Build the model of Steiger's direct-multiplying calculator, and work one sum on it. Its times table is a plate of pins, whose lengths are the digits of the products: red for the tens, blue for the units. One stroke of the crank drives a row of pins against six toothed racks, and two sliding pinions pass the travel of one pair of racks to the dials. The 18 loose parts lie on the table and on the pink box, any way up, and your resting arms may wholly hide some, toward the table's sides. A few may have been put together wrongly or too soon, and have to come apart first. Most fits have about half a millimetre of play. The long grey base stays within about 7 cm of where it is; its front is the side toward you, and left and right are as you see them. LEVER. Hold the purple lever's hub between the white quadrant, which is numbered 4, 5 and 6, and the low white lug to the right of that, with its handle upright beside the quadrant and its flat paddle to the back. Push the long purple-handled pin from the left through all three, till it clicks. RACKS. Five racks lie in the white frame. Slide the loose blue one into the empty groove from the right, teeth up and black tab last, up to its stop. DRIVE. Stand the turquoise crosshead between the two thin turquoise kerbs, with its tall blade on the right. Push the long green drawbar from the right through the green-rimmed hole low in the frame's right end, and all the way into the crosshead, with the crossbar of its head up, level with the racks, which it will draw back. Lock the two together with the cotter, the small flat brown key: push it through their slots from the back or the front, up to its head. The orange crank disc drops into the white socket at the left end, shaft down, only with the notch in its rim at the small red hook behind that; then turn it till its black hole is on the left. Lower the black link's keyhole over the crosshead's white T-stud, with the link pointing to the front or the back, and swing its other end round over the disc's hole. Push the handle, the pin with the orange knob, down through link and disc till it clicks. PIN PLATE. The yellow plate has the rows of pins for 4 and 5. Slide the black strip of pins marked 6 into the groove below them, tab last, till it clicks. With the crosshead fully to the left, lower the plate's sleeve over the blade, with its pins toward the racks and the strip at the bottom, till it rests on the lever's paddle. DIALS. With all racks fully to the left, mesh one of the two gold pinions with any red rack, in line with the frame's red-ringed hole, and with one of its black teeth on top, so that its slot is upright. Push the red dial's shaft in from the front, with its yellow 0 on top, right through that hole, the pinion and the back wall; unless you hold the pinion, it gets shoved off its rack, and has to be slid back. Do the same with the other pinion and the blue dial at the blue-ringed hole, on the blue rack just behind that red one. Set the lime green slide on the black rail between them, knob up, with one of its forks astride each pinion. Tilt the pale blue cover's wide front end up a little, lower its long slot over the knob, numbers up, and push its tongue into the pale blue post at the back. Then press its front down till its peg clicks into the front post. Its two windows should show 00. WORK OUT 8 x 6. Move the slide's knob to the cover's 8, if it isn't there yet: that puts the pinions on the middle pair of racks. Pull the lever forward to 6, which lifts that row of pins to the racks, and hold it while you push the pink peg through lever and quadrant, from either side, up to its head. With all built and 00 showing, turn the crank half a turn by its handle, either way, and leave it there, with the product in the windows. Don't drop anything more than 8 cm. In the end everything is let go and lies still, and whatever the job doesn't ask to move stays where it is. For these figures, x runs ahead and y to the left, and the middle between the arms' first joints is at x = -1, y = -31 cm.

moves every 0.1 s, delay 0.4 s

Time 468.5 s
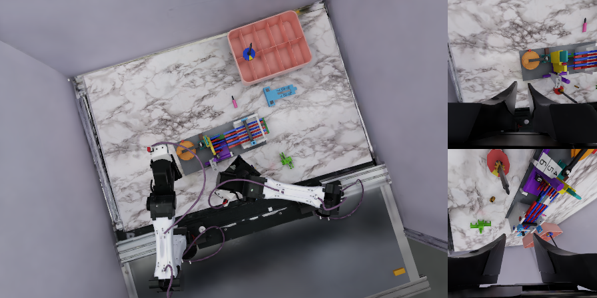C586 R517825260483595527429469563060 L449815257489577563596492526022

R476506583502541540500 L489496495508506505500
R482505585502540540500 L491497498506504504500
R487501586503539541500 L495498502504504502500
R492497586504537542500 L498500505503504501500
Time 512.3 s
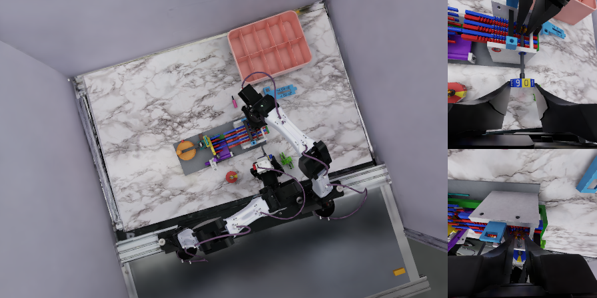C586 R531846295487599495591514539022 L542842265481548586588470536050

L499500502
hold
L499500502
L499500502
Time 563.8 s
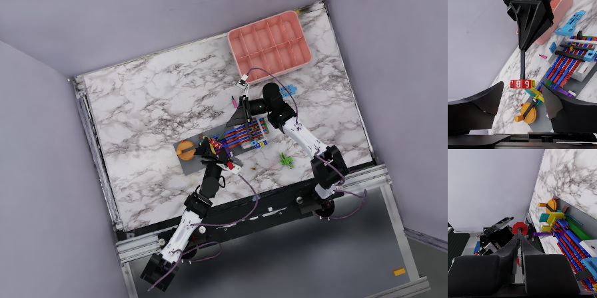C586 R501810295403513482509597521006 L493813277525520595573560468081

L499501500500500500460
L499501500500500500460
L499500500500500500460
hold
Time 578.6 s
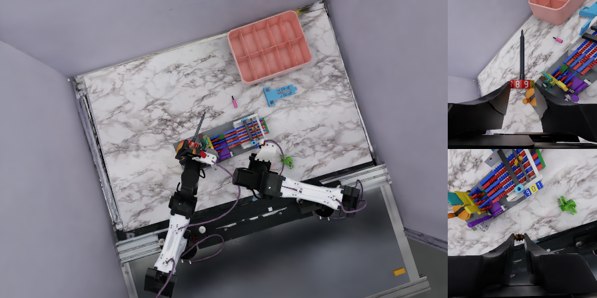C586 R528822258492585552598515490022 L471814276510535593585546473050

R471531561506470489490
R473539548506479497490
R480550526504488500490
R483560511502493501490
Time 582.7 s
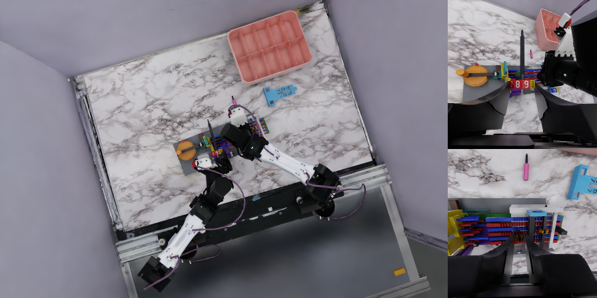C586 R518842290487586550592491539022 L497818267491537592585454526050

L531530462505489484490
L530522464506494487490
L530510468507499489490
L532502469508502489490
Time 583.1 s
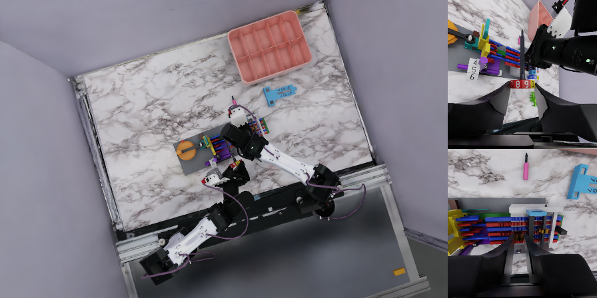C586 R518843290488586550591491539022 L513824257492539592566433534050

L533505474508504490490
L535508479507505490490
L522517497506503494490
L508524511505501498490
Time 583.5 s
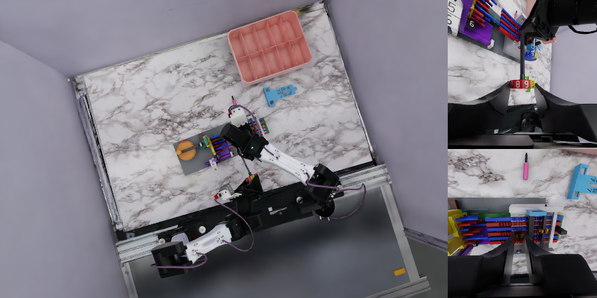C586 R518843290488586550591490539022 L527831244499537593556423531050

L493526520504498502490
L483529521502498506490
L480525519501498507490
L479522514500498507490
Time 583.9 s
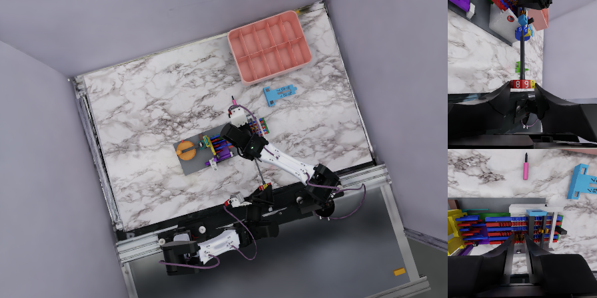C586 R518843290488586550591490539022 L541834237511532594548415523050

L483519507499499507490
L485517503499500508490
L486517501498500508490
L486517501498500508490
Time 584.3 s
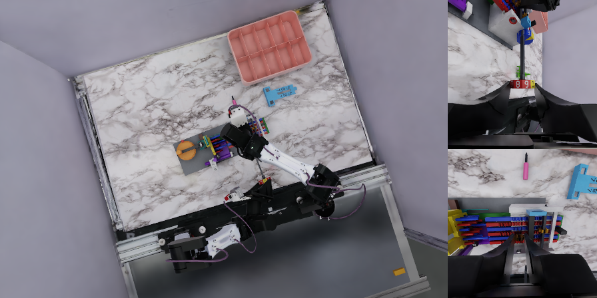C586 R518843290488586550591490539022 L539838243509530595548415522050

L485518501498500508490
L485517501498500508490
L486515500499499507490
L492509500499500505490
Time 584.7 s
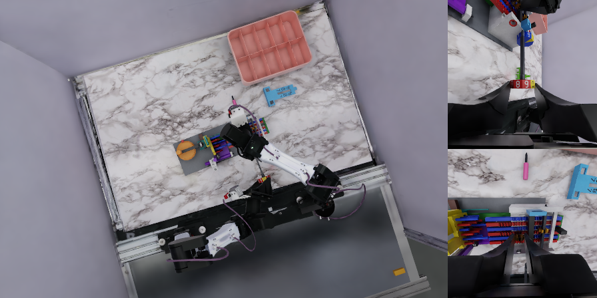C586 R518843290488586550591490539022 L539839244509529595547415522050

L497505499
L498502500
L498502500
L498502500
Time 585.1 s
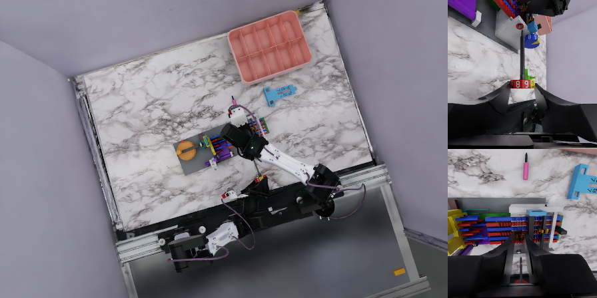C586 R518843290488586550591490539022 L536842244507531595552417523050

hold
hold
hold
hold
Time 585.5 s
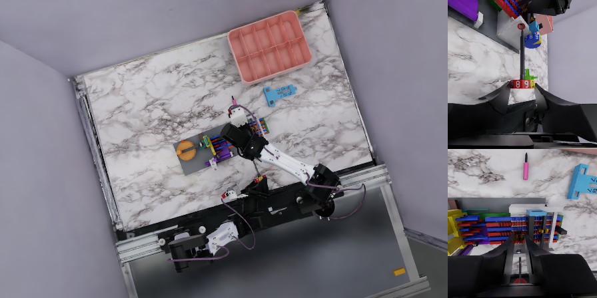C586 R518843290488586550591490539022 L535843244507531595553419523050

R498500499
R497501498500501502490
R498501498
R498501498
R498502498
R497502499
R496502499
R496502499
R496503499
R496504499501500502490
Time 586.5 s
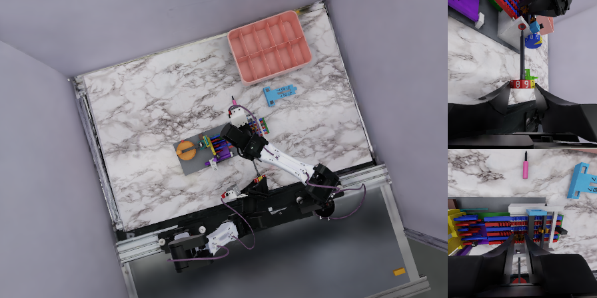C586 R518843289488586549591490539022 L535843244507531595553419523050

R496503499
R496503499
R496503499
R497503499
R497503499
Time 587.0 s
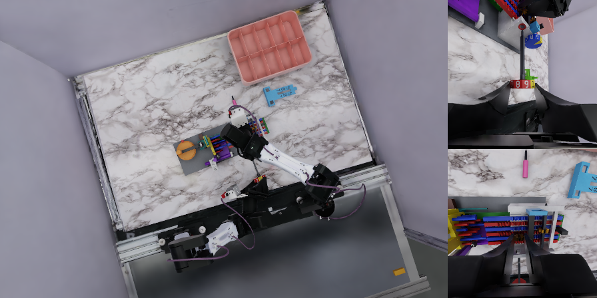C586 R519844289488586549591490539022 L535843244507531595553419523050

R497503498
R498501498
hold
hold
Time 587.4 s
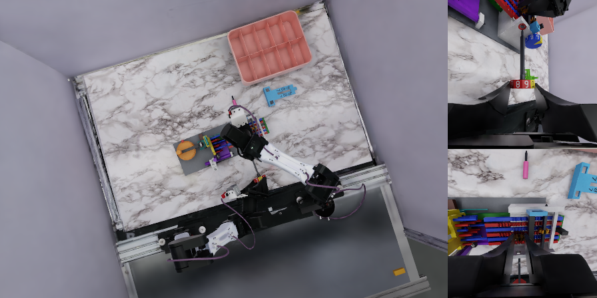C586 R518844290488586550592490539022 L535843244507531595554419523050

hold
R500499499499501501490
R501499500498502501490
hold
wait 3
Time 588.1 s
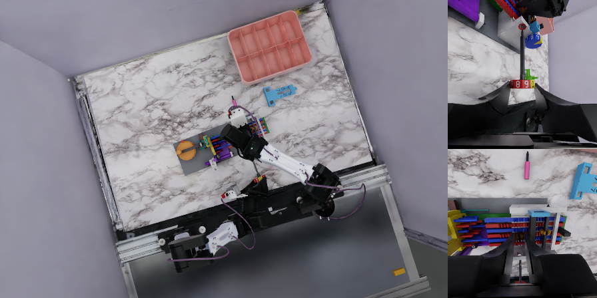C586 R518845289487585550592491539022 L535843244507531595554419523050

L501499500
L501499500501500500490
L499499504
L498499507
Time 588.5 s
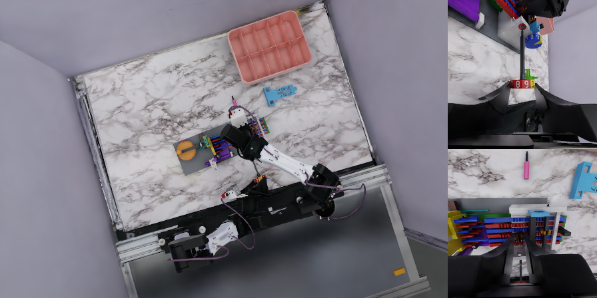C586 R518845289487585550592491538022 L535843244507531595554419523050

L497498510
L498498511
L499497510
L498498509501500499490
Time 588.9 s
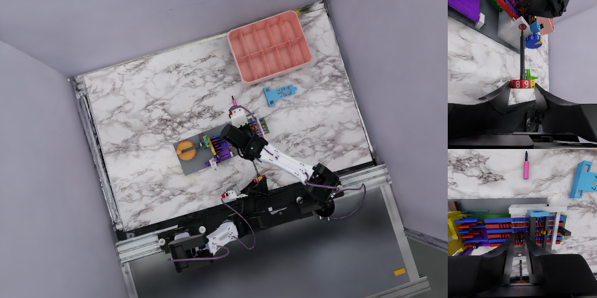C586 R518845290487586550592492537022 L534843244506531595554419523050

L499499505
L500499503
R500499502
R499499502
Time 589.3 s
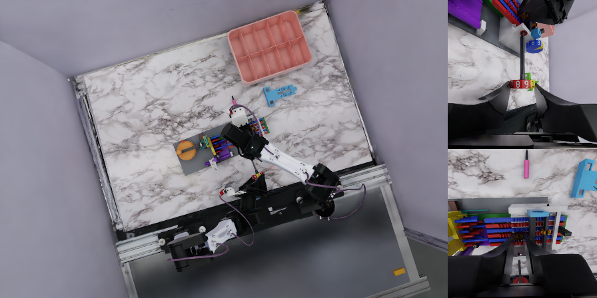C586 R518845289487586549592493537022 L533843247505531595553419524050

R499499502
R499499502
R499499502
R499499502
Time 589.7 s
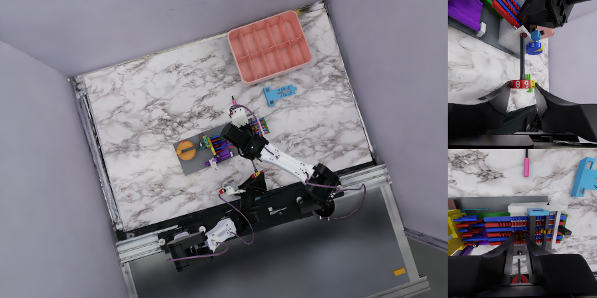C586 R518845289487587548592493538022 L532843248505531595553419524050

R499499502
R499499502
R499499502
R499499502
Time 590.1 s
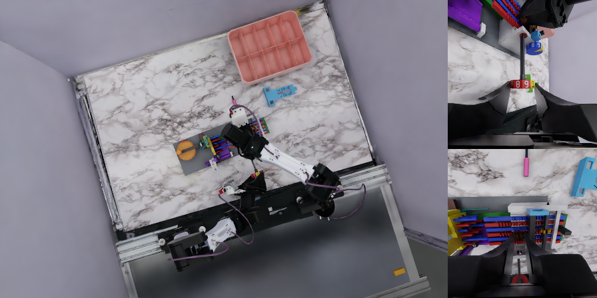C586 R518845289487587548592493538022 L532843249505531595553419523050

R499499502
R499499502 L501499503500501500490
R499499502 L501498507500502500490
R499499502 L499498513
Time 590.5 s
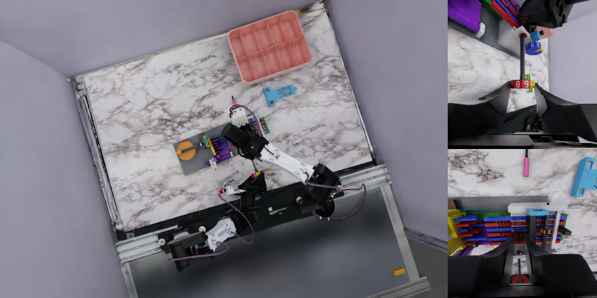C586 R518845289487587548592493538022 L532843249506530595553419523050

R499499502 L497498516501502500490
R499499502 L496498518
R499499502 L495499518
R499499501 L496498518
L496498517
L496499513500501500490
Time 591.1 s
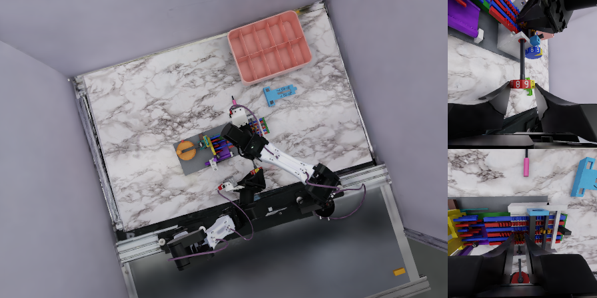C586 R518845289487587548592493538022 L531843253506531595554419523050

L495500510
L498500505
L499500503
hold
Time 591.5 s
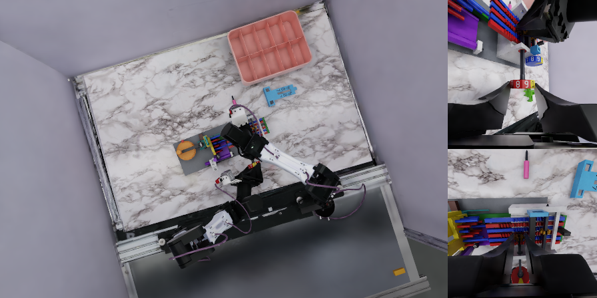C586 R518844290487586549592493538022 L528843259506530595554419522050

hold
hold
L501499503500501500506
L501499506
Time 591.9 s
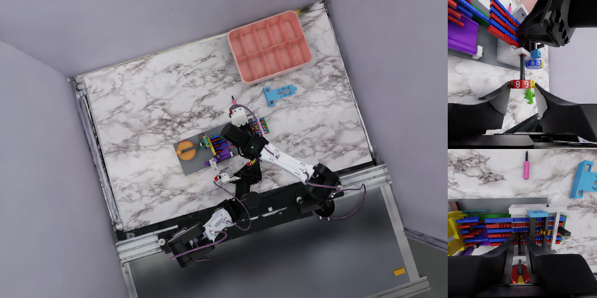C586 R518844290487586549592493538022 L528843260507530595554419522050

L499499512
L497499516
L496499518
L495499517
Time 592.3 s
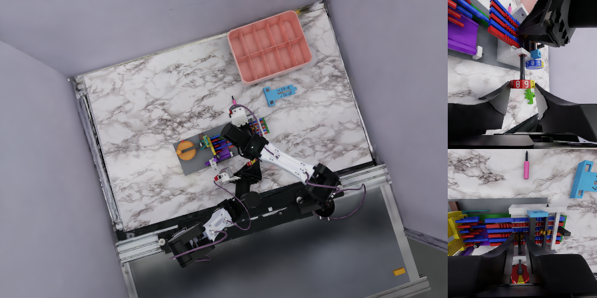C586 R518844290487586549592493538022 L528843261507530595554419522050

L496499515
L496500513500499501500
L498500509
L499500506
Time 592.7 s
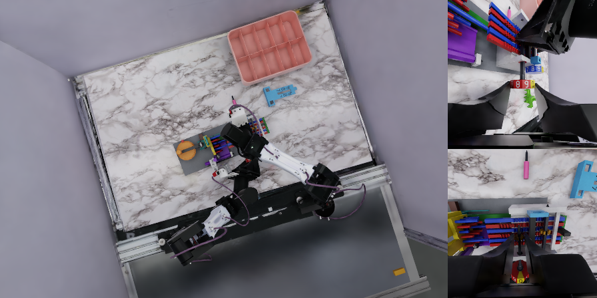C586 R518844290487586549592493538022 L526843265507530595553418522050

L500499505
L500499504
L500499504
L500499502
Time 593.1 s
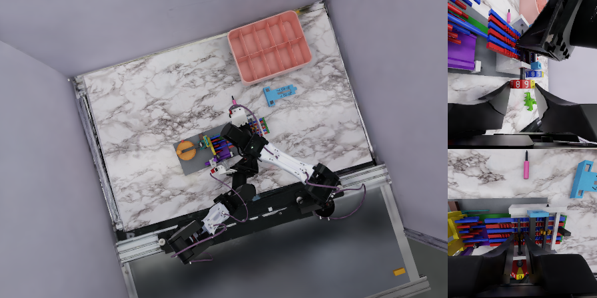C586 R518844290487586549592493538022 L525843267508530595553418521050

hold
hold
hold
hold
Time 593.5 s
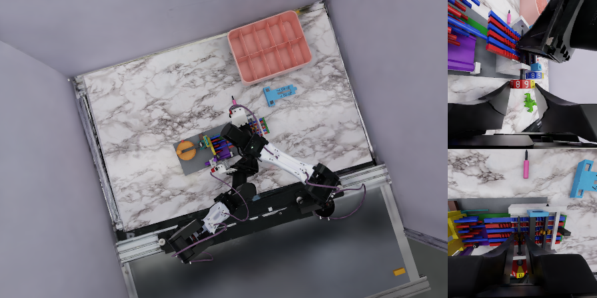C586 R518844289487586549592492538022 L525843268507530595554418522050

L500499503
L499499506500501500500
L497499511
L496499515
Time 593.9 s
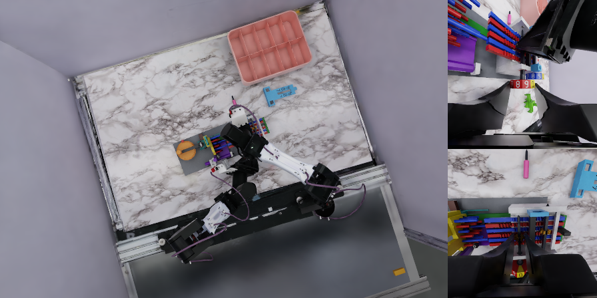C586 R518844289487586549592492538022 L525843268507530595554419522050

L495499514
L496499511501500499500
L496499510
L496500509
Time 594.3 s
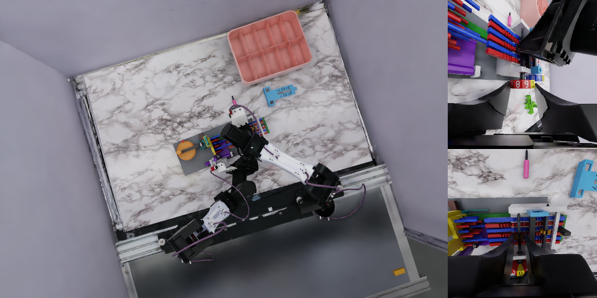C586 R518844289487586549592492538022 L524843270506531595554419523050

L498500503
L499499502
L499500502
L499500502
